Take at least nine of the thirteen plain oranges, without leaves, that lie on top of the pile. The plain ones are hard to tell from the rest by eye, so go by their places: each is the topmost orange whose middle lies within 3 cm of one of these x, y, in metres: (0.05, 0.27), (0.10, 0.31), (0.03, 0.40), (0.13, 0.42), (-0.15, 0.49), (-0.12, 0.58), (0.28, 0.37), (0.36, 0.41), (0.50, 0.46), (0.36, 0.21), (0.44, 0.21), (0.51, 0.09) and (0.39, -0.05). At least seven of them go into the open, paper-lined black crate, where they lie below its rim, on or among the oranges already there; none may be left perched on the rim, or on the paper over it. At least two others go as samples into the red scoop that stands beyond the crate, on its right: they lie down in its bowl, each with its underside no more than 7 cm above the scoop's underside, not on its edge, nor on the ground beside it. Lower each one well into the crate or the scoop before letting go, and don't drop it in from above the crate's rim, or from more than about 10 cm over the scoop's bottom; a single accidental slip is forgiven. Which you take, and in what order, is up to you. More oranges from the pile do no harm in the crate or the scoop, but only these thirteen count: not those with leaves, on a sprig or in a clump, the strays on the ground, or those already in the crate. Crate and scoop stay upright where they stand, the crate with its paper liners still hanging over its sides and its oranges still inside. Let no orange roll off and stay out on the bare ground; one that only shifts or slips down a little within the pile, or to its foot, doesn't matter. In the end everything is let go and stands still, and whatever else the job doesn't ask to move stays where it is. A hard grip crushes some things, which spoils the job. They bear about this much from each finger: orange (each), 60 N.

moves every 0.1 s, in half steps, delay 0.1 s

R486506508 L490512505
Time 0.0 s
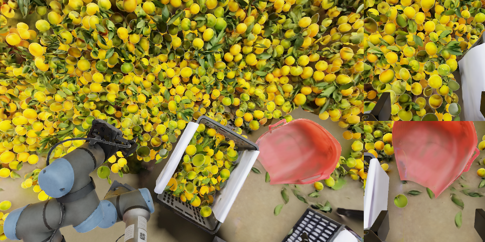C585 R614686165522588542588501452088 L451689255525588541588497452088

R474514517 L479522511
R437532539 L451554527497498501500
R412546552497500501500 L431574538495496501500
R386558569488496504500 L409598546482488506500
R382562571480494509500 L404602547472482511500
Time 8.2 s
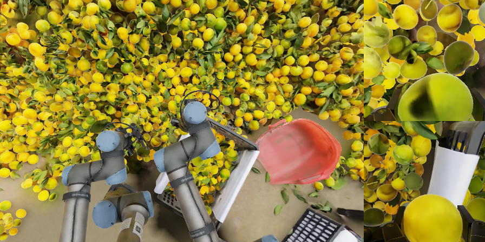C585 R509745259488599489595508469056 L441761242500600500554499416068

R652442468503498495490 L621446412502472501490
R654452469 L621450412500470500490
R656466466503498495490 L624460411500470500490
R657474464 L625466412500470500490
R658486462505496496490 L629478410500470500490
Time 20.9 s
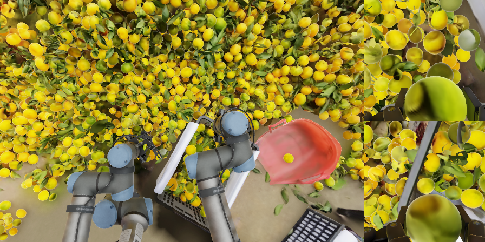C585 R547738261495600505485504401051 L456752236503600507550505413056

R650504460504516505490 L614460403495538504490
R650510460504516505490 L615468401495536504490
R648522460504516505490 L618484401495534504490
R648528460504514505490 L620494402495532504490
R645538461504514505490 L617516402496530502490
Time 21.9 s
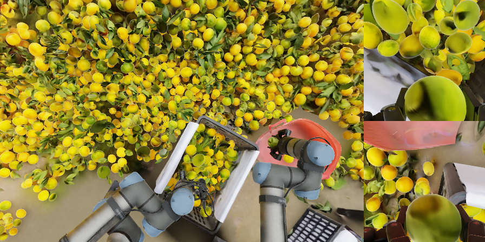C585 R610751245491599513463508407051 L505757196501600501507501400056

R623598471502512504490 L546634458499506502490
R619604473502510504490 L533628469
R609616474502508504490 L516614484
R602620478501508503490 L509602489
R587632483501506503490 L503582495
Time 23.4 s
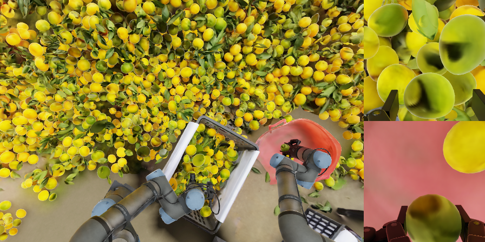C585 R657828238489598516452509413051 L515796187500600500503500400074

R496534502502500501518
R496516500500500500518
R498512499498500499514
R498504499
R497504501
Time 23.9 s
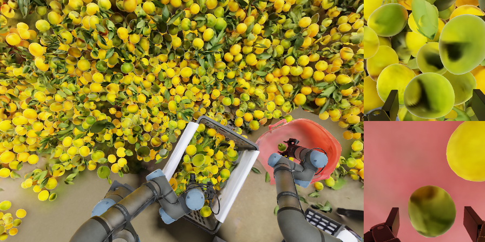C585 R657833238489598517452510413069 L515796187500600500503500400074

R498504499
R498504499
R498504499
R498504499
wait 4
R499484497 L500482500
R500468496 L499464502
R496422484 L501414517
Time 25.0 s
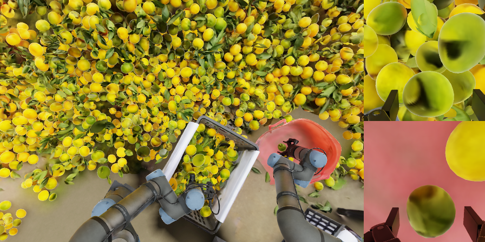C585 R657832238489598516452509413069 L514795187500600500503500400074

R493390477 L500382531
R480362460 L501358561501500498508
R471360455 L498364581500500500508
R460358446 L498380611500500500508
R458360446 L496396623
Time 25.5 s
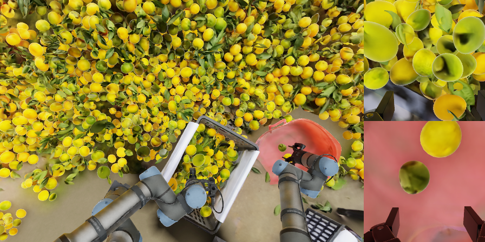C585 R653807230489598516452509413069 L514769198499600500503500400082

R458370446 L494418641
R460378450 L493430647
R470400461 L493448655
R479416469 L492458656
R491444483 L492470661
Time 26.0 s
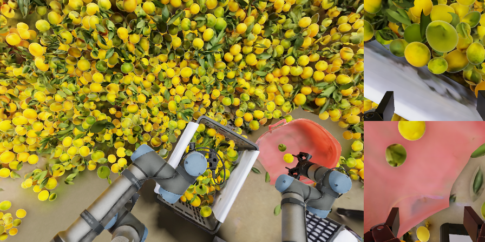C585 R644781219489598516452509413069 L512753230500600500503500400082

R496460491 L492478661
R499480497 L491488663
R500486500 L492494661
R502494501 L491500663
R502494501 L492506661
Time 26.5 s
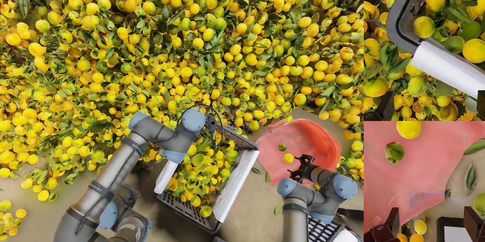C585 R643775217489598516452509413069 L510749271500600500503500400082

R502494501 L491512663
R500496500 L492518661
L492524661
L493528659
L491536658
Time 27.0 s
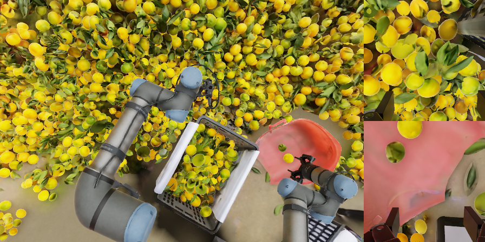C585 R643775217489598516452509413069 L508753303500600500503500400082

L492542656
L492552645
L494558634
L495562602
L495560579
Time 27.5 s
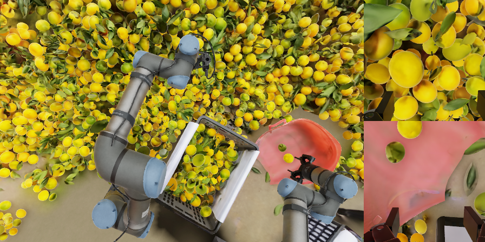C585 R643775217489598516452509413069 L507764336500600500503500400082

L497548540
L498536522
L501518505
L501508503
hold
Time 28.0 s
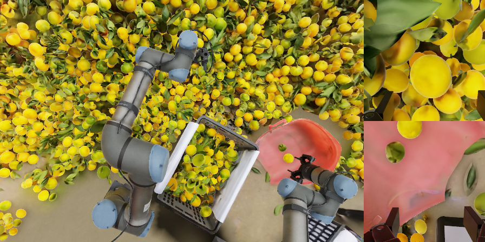C585 R643775217489598516452510413069 L506773344500600500503500400082

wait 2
L499510502500480500500
L500520500500462500500
L500526500500436500500
L500524500500426500500
L500522500500418500500
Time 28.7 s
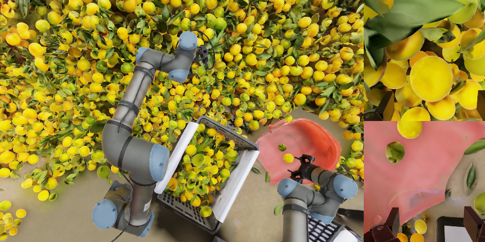C585 R643775217489598516452510413069 L506775344500600500529500404082

L500520500500418500500
L498522499500418500500
L500524500500418500500
L498540499500436500500
L500556500500454500500
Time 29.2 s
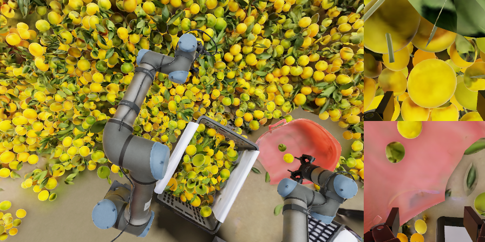C585 R643775217489598516452510413069 L506780344500600500580500441082

L498562499500480500500
L498556499500492500500
L498538499
L500528500
L500510500500500500460
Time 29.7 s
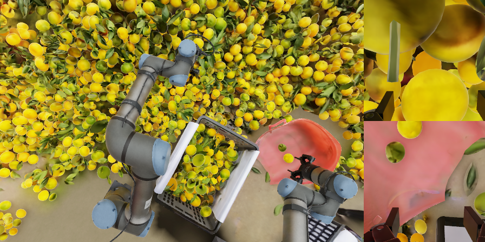C585 R643775217489598516452510413069 L506792344500600500588500453082

L500502500500500500460
L498498499500500500460
L500496500500500500460
L500496500500500500460
L501496498500500500460
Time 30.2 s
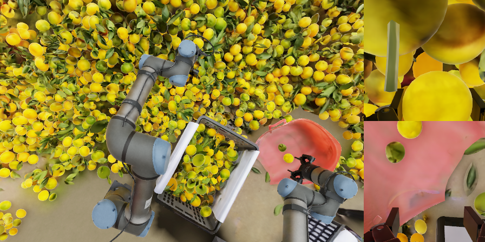C585 R643775217489598516452510413069 L506792344500600500588500453063

hold
hold
L502480501
L501462498
L507416485
L512384472
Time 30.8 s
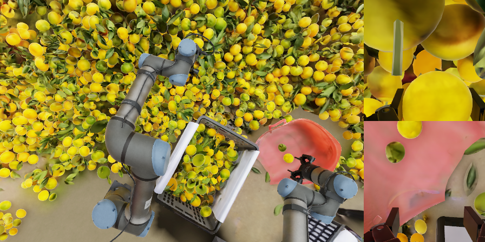C585 R643775217489598516452510413069 L506788344500600499588500453063

L521364445502498501490
L527370425500496500490
L534386397500490500490
L539400386500486500490
L546420369500482500490
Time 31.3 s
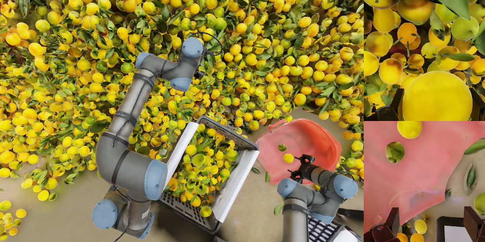C585 R643775217489598516452510413069 L511761328500600500590500456063

L547432365500478500490
L549452357500474500490
L551462353500470500490
L552476352500468500490
L550484351500466500490
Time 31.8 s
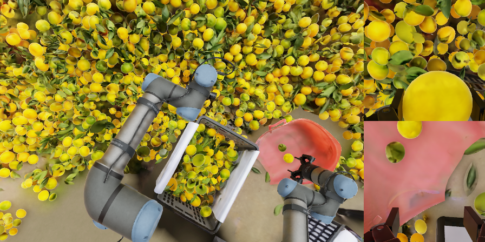C585 R643775217489598516452510413069 L522748297500600500597500474063

L550500351500466500490
L551508349502466501490
L552524352502466501490
L551532353500466500490
L549546357500468500490
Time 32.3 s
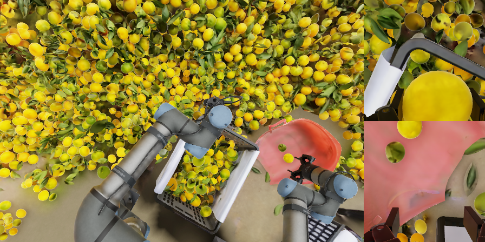C585 R643775217489598516452510413069 L534750263500600500600500501063

L548554358500470500490
L546572366500474500490
L543584374500476500490
L539602386500480500490
L536616393500484500490
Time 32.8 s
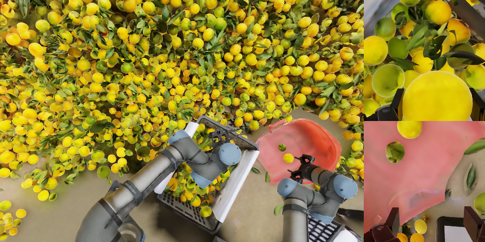C585 R643775217489598516452510413069 L545766229500600500597500525063

L526624418500490500490
L521624433
L513614459
L509606470
L504584486
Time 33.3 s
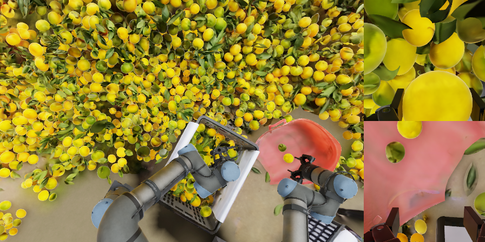C585 R643775217489598516452510413069 L550790216500600500596500529063

L502572489
L500546496499500502518
L498534496499500502518
L499516497500500500518
L500508500500500500511
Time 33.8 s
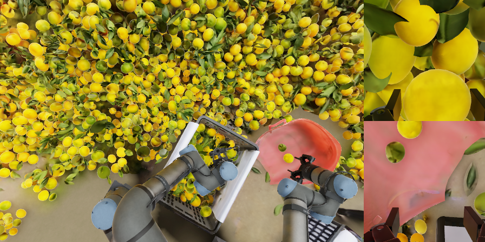C585 R643775217489598516452510413069 L550802215500600500596500529075

L498504499
L498504499
hold
hold
hold
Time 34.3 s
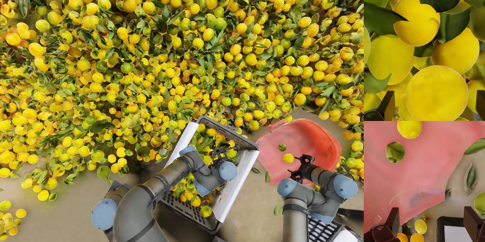C585 R643775217489598516452510413069 L550803214500600500596500529081

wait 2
L500484500
L500466500
L495418509
L492386516
L483360539
